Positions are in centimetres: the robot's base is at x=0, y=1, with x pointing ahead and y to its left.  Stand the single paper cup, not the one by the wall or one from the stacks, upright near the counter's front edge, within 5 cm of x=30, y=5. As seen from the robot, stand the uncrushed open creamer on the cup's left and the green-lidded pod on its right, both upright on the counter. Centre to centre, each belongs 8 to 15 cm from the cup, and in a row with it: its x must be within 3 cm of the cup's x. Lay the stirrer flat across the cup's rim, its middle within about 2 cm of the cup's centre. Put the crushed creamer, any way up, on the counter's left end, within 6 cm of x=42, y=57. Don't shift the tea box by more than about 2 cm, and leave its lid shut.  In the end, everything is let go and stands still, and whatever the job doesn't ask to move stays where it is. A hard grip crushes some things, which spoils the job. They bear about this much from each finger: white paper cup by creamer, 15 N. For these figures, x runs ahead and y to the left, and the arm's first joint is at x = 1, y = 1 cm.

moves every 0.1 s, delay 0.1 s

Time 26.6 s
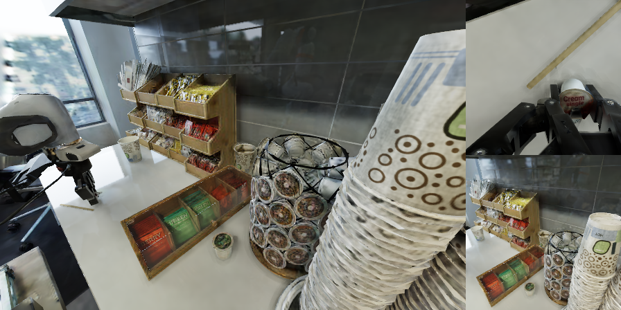C528 R377605365499600500445499583033e362464276

hold
hold
hold
hold
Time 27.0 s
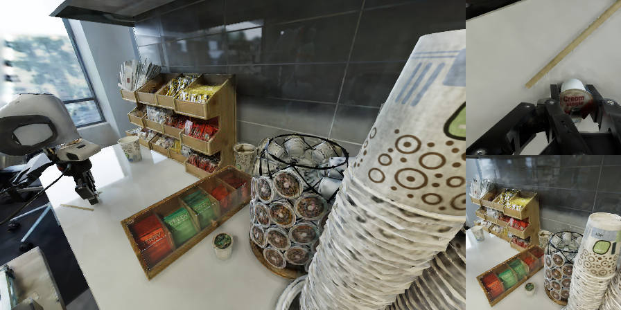C528 R377605365499600500444499583033e362464276

hold
hold
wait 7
R500497499500500500536
R500495499500500500536
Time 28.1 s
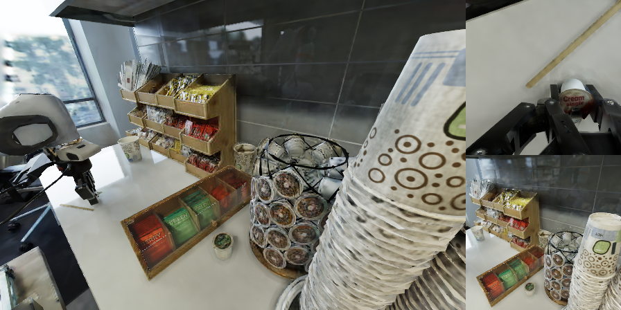C528 R377605365499600500444500583033e362464276

R501480500500500500536
R501466500500500500528
R503453500501500500520
R505445498502501499511
